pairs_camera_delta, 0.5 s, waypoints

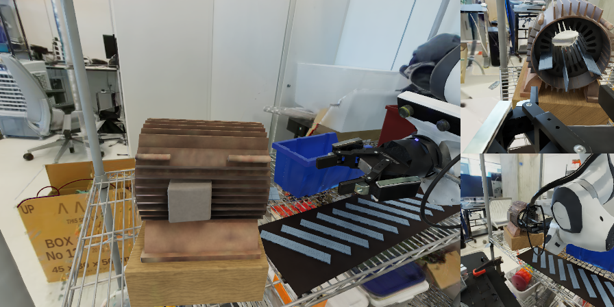R 168 35 378, -98 19 -8, -16 -50 85, 68. Camera 365, 7 -91 -42

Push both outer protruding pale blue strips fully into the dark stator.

position x=-24 y=+4 z=+19 rotation rx=-4.9 ry=+2.0 rz=+4.1 grip=-1
